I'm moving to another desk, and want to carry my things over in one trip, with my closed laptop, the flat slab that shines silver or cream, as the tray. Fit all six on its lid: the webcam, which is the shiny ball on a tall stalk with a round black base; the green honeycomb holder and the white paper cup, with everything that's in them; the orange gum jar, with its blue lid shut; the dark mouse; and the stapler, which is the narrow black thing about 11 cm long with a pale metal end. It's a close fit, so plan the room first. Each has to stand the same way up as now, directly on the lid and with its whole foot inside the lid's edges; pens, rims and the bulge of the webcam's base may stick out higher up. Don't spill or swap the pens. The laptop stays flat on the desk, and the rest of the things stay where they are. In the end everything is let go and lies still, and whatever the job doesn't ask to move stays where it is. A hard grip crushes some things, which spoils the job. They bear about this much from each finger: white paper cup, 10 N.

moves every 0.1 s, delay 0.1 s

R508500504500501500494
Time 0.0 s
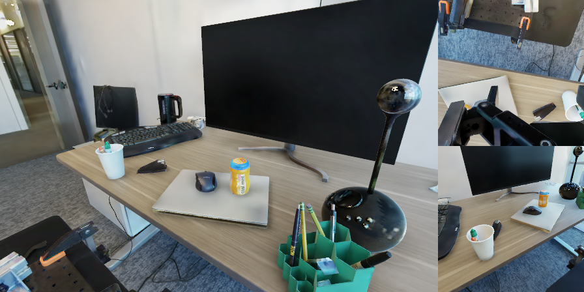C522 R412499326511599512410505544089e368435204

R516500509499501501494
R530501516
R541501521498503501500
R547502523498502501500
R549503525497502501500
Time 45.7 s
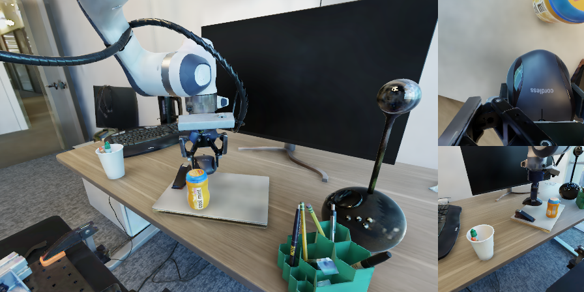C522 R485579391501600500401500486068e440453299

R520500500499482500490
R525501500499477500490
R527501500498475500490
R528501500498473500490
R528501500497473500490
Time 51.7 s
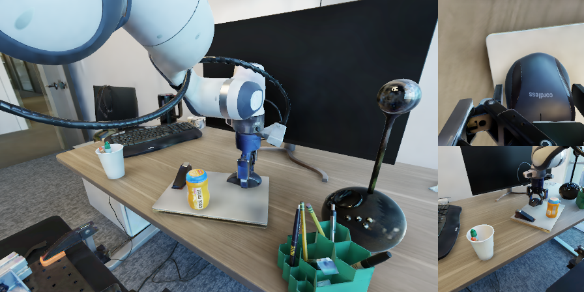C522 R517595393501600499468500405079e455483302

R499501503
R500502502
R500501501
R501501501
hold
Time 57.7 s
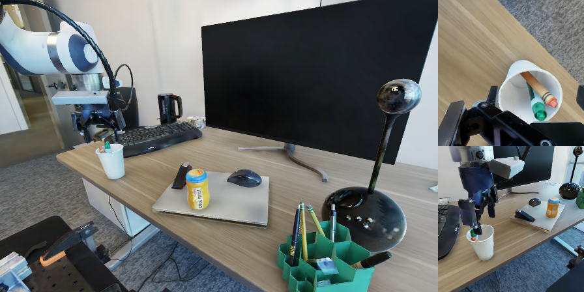C522 R399565411498600500401498487089e410442306

R505493491
R504493491
R504493490
R503494491
R501495492
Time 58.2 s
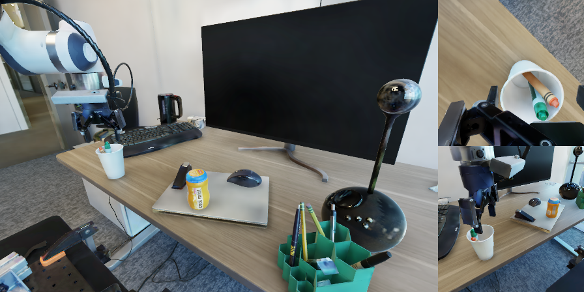C522 R400564410500600500401500488089e409441305

R500498494
R500500497
hold
R500502501
R500502502
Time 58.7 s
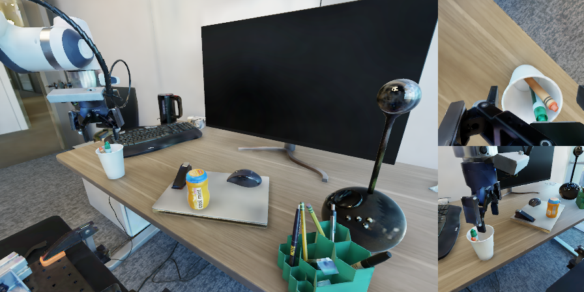C522 R400563408501600500401501488089e408439304

R499501503
R499501503
R499501502
R499501502
R499501502
R499501502
R499501502
R499501502
R499501502
R499501502
R499501502
R499501502
R500501502
R500500502
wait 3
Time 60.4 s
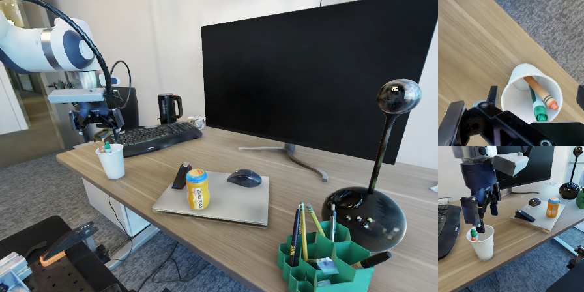C522 R400564408501600500401501488089e409440305

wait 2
R501509502
R500518505
R500531508
R499540511
R500538515
R501532518
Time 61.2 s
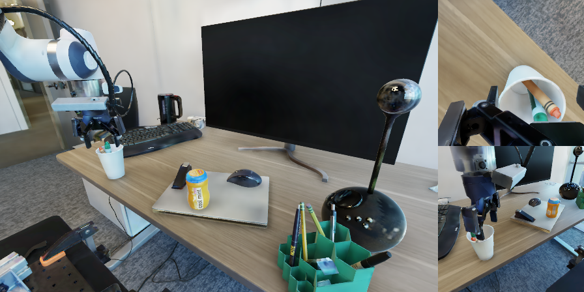C522 R398573410498600499401498489089e409445308

R502520520
R503510520501499497500
R503505520501499496500
R504503518500499496500
R505502512499499496500
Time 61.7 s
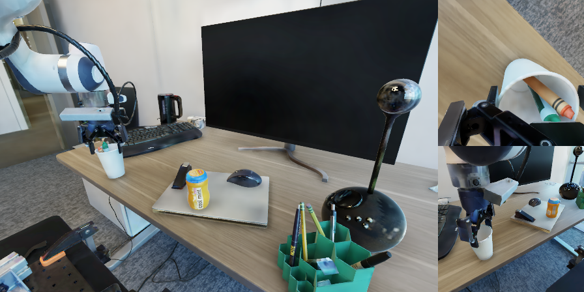C522 R397578415497600500401497489089e410451313

R506502506499499496500
R507502502498499495500
R507502499498499495500
R507501498498499495487
R507501497498499495487
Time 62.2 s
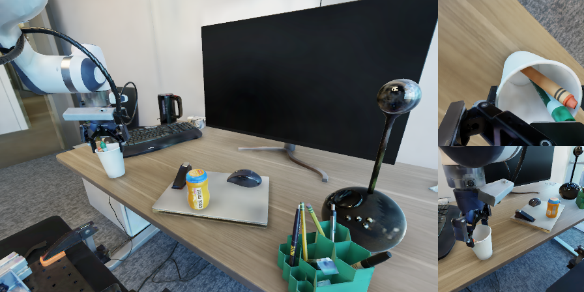C522 R397578418497600501401497489087e410453315

R506500498499500496490
R506505495498500497500
R507505494499501497500
R506505495
R506505495
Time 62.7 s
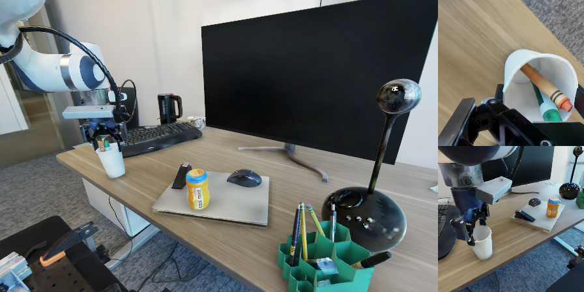C522 R397577419499600500401499487076e409453315

R506505495
R506505495
R506504495
R505504495
R503497492
R502490489
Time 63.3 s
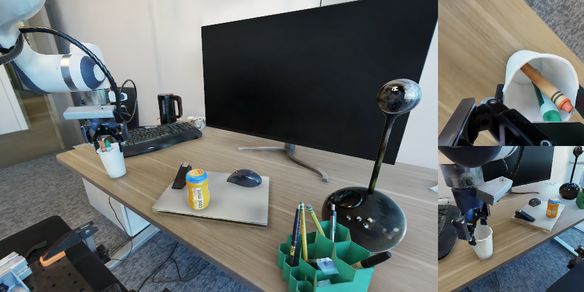C522 R398577419500600500401500488076e408452315

R501475488
R501461488
R500453493
R499450498
R496462498
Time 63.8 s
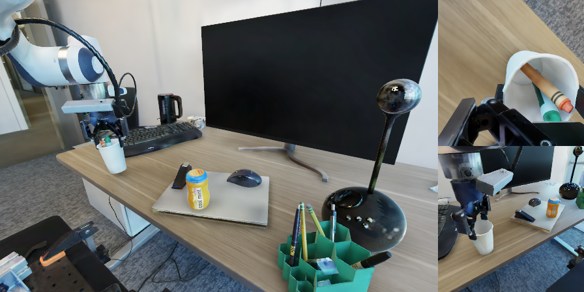C522 R400571418502600500401502488076e408450313

R494475497
R492485497500500503500
R491490497499500504500
R491491497500500504500
R491491498500500504500
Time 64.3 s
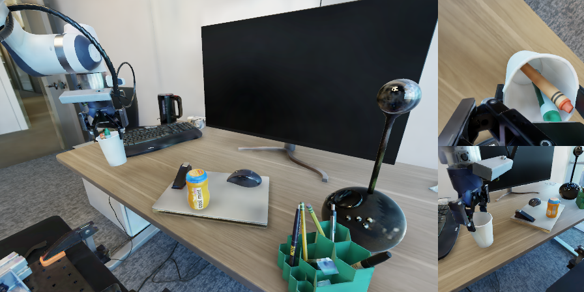C522 R400566418504600499401503488076e407447311

R492491498500500503500
R496492498
R499494498
R500497498
R501500498
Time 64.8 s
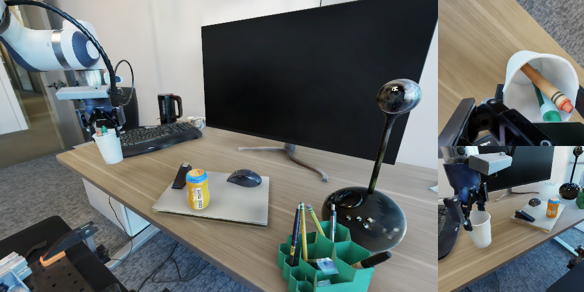C522 R398563418501600499401501489076e407446310

R500501498
R500502498
R500501499
hold
hold
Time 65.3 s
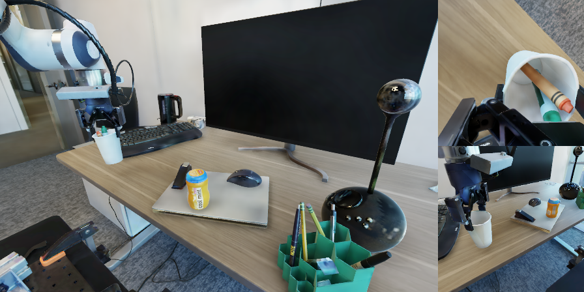C522 R399563418501600499401501488076e408446310

hold
R504500497500502500500
R508499494500505500500
R517499488501510500500
R524498484501515500500
R533498479501520499500
R537498475502523499500
R529499481502519499500
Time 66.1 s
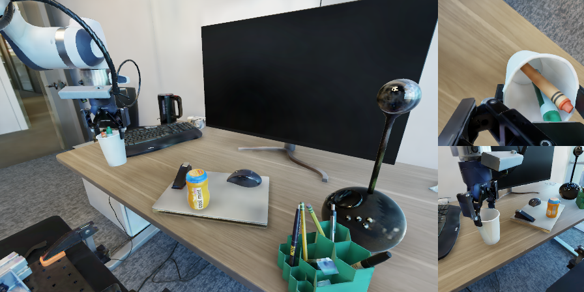C522 R407563411500600497400500504076e410442307

R529499479502520499500
R530499478502521499500
R525499483503518499500
R529498481503520499500
R532498479503522499500
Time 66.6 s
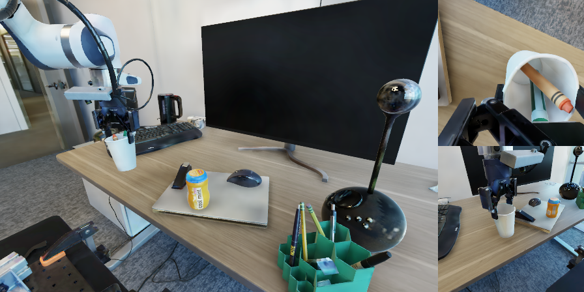C522 R419563403499600497403500526076e412438301

R526498483502519499500
R529498481502520498500
R531498480502522498500
R525499485503518498500
R529499483503520499500
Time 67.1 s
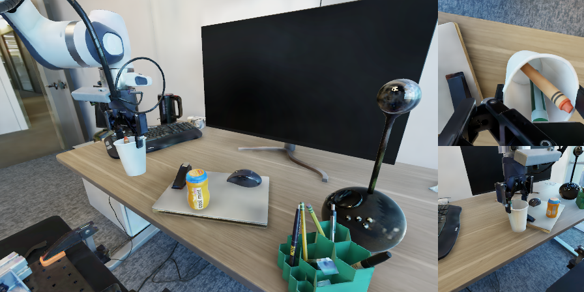C522 R430563394499600497413501548076e413434296

R531498481503521499500
R526498485502518499500
R529498483502520498500
R531498483503522498500
R526498487503518498500
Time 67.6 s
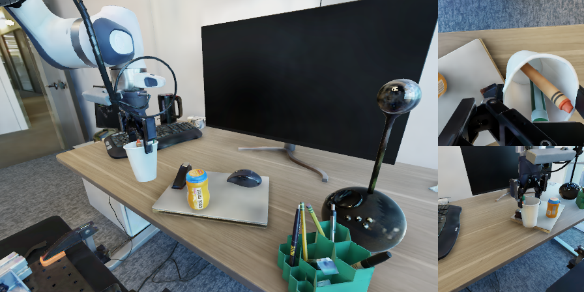C522 R440563387499600497424501565076e415432293

R529498484503519499500
R532498483502521499500
R527498487502518498500
R529498486502519498500
R529498485502520498500
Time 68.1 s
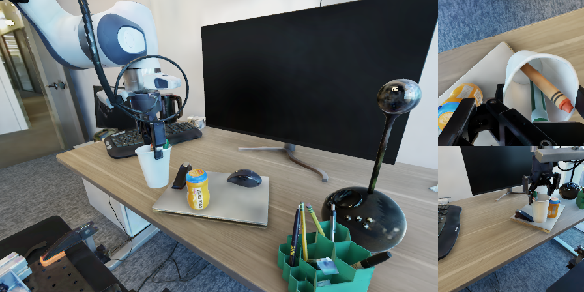C522 R453563378499600497443502582076e416430289

R528498486502520498500
R527498488502518498500
R520506497503512498500
R512511505503507498500
R507516511502504498500
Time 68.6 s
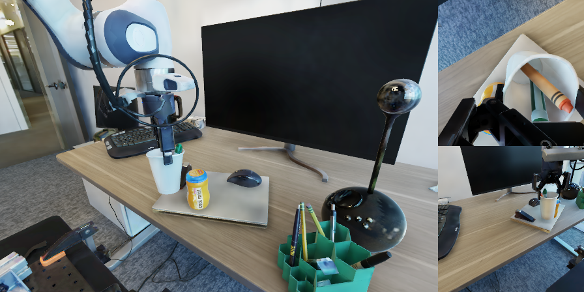C522 R461563372499600497459502591076e418429287

R505517514502503499500
R504517513502502499500
R504516512
R503515510
R503514509
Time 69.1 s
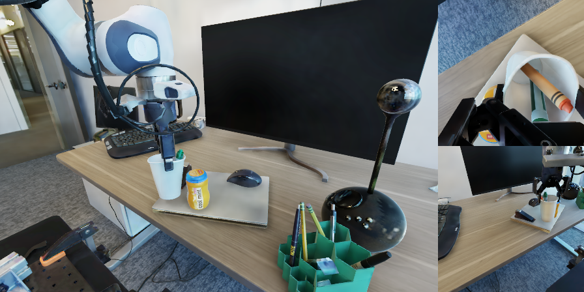C522 R461567371498600498460501592076e419430288

R502514508
R502512508
R503510509
R504507510
R504506510
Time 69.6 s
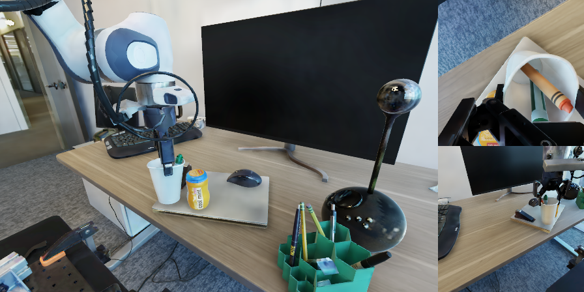C522 R461570371498600498460501592076e419431289

R504505511
R504505511
R504505509
R503504508
R502502506
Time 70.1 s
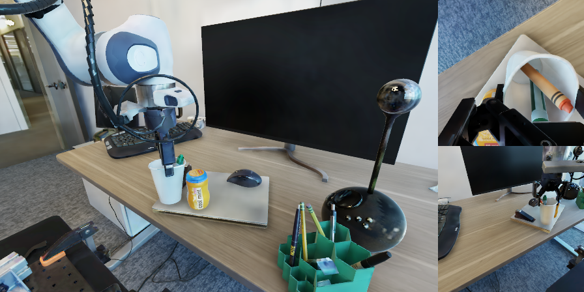C522 R461571372499600499461500592076e419432290

R502500505
R501499504
R500499502
hold
R500500498
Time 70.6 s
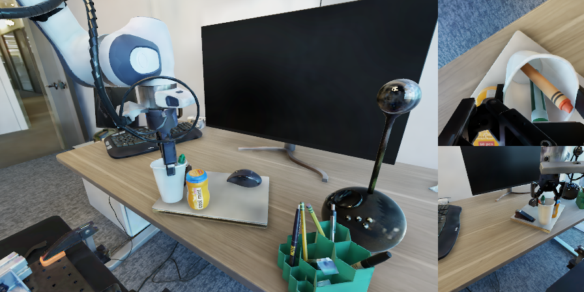C522 R461571374499600500461500592076e420433291

R501500497
R501499497
R500499497
R499499498
R499499498
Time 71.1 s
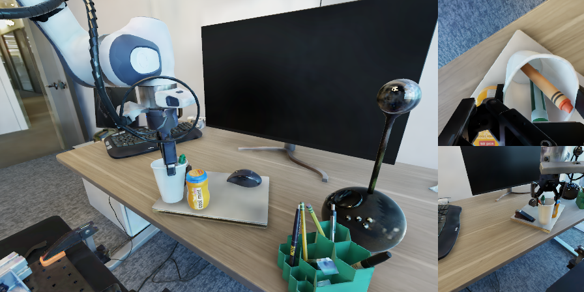C522 R462571374499600500461500592076e420433291

R499499498
R499499498
R500499498
R500499498
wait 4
R500501499
R500503499
R500505499
R500507500
R500507500500500500513
R500507500500500500513
R500506500500500500510
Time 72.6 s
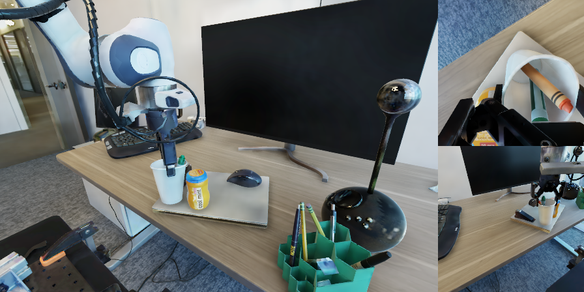C522 R462572373499600499461501592087e420433291

R500506500
R500506500
R500506501
R500504501
R501502502
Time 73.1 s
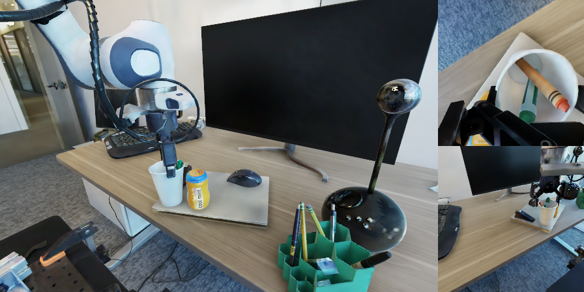C522 R461573373499600498461501592089e420433292

R501501503
R501500503
R501500503
R501500502
hold
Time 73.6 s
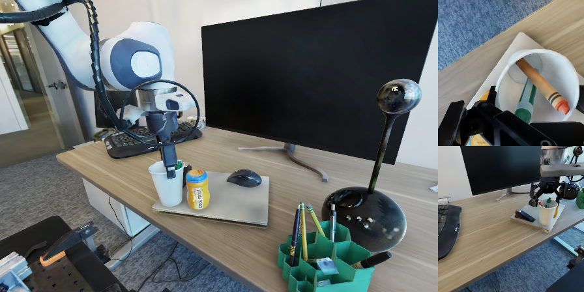C522 R462573373499600499461501592089e420433292

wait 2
R498491498
R497483495
R496470494
R496458492
R506446485499501500500
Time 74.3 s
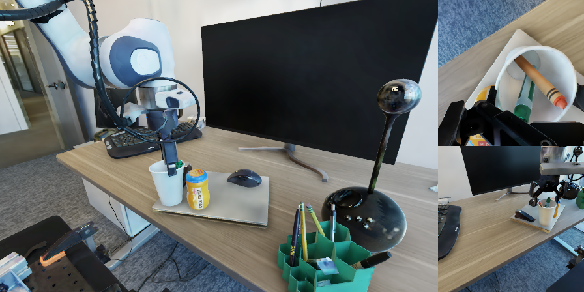C522 R462569374500600501461500592089e419432290

R516439478498502501500
R527447472498503501460
R534457470498503501460
R537468470498502502460
R525481476498501502460
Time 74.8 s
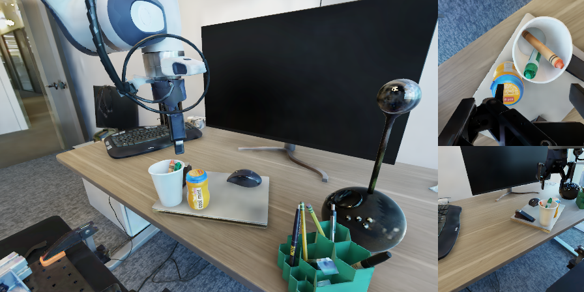C522 R473553369502600501465500594068e417427282

R526487478498501503460
R527489478499501503460
R534489477499501503468
R526490481499500503477
R527492482499501504486
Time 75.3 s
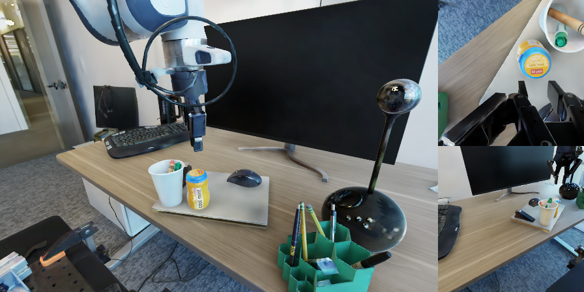C522 R485550362503600500468501595027e419426279

R529495483499501504495
R534496482499501504500
R526498486499501504500
R528499486500501505500
R530500486500501505500
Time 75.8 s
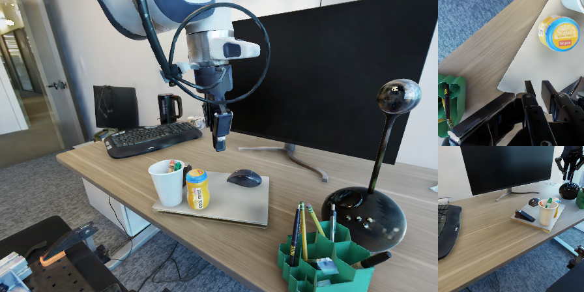C522 R499548355504600499472502596017e423427279

R535499484500502505500
R526499488500501505500
R527499486501501505500
R527500485501502505500
R532499482501502505500
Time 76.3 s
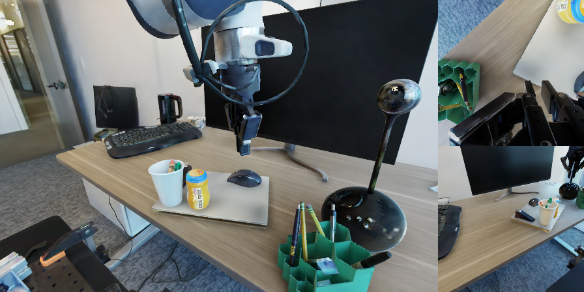C522 R512548349504600498475503597017e428430280

R524499486501501505500
R525500483501501505500
R525500481501502505500
R528500476502502505500
R521499482502501505500
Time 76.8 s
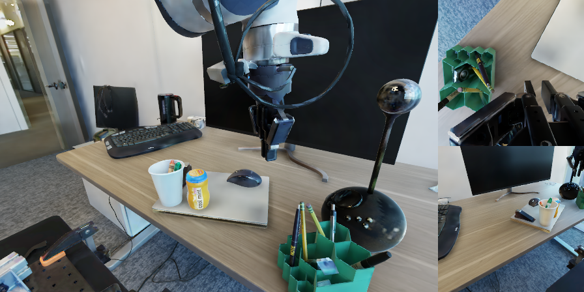C522 R524548341504600498479503598017e432432279

R519501478502501505500
R518503475502501505500
R520505469502502505500
R514504476502501505500
R515510478502501505500
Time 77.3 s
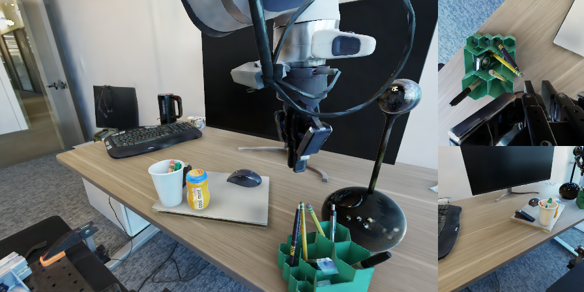C522 R534550330504600497482503598017e437434278

R517516481502501505500
R521522480502501505500
R517519485502501504500
R518521488503500504500
R517520492503500503500
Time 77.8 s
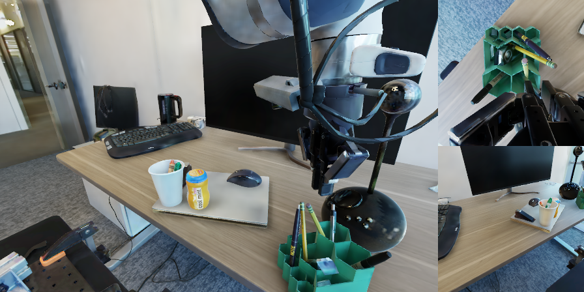C522 R541556321502600496485504599017e442438278

R517519494504500502500
R516518495504500502500
R514516496504500502500
R510511498504500502500
R508509500504500502500
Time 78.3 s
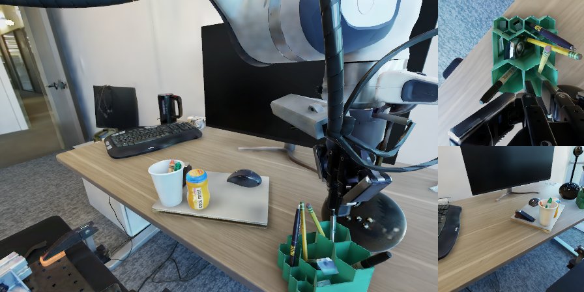C522 R546562317501600496486504599017e447442279

R506508501504499502500
R505508501504499502500
R505508500504499501500
R505509499504500501500
R504508500504500502500
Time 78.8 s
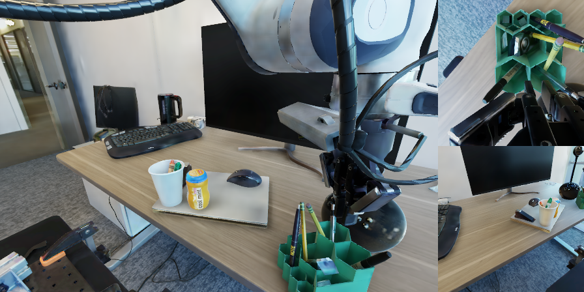C522 R548565316501600496487504599017e449444279

R503506501504500502500
R502503502504499502500
R501502503504499502500
R500501504504499502500
R500500504504499502500
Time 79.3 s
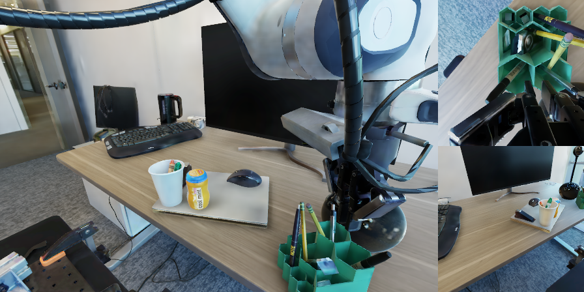C522 R549566315501600496487504599017e450445279

R499500504504499502500
R499500503503499501500
R499501502
R498501502
R498501502
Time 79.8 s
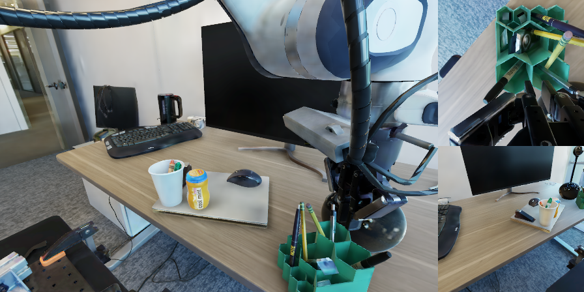C522 R549566316500600499486501599017e450445279

hold
hold
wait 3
R503507500
R506514501
R507525501
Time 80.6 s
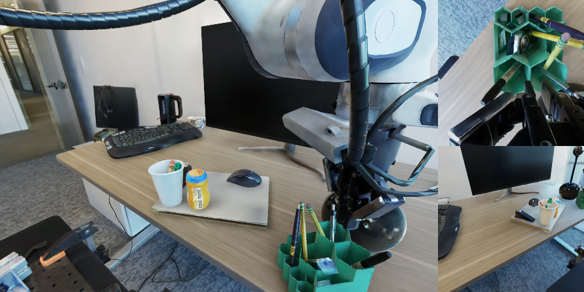C522 R549568316499600499486500599017e451447279

R507534502
R506534502
R505532502
R501524501
R498517499
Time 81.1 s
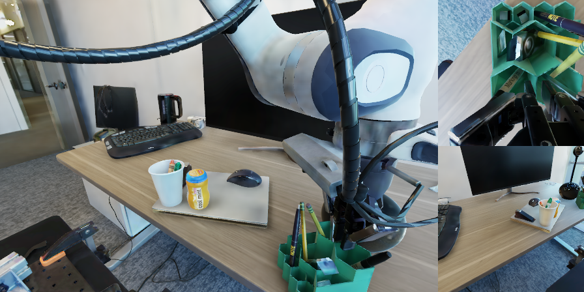C522 R550579316499600499487501599017e454451280

R498508499
R498503499
hold
R498499500
R498499500500500500483
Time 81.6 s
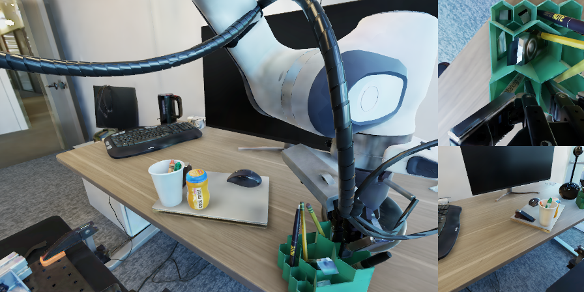C522 R550582316499600499487501599017e455453281

R498499500500500500483
R498499500500500500486
R498499500
R498499500
R498499500
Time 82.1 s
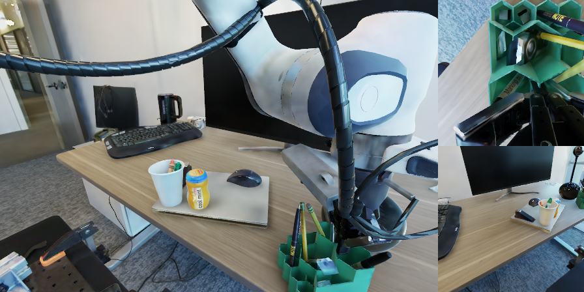C522 R550582316500600499487501599003e455453281

R498499500
R498499500
R498499499
R498499499
R498499500
R495492498
R492484497
R492469497
R494455498
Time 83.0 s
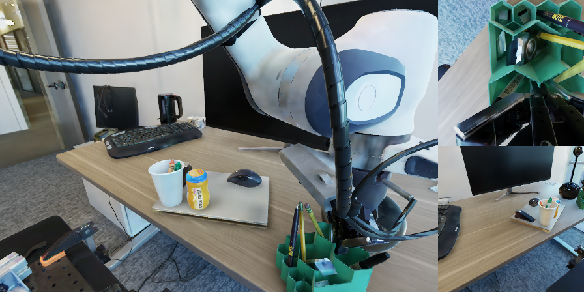C522 R548580316499600500487500599003e454451280

R499453500
R503456500
R502470497
R502483496497500502497
R502492495497500502497
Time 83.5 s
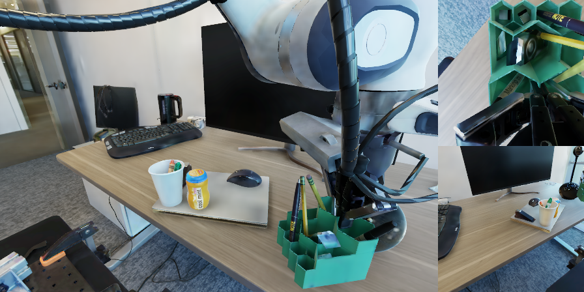C522 R548568317501600502487498599003e450445278

R502496494497500501497
R503496495497500501497
R503496495497500501497
R503496496497500501497
R504496498
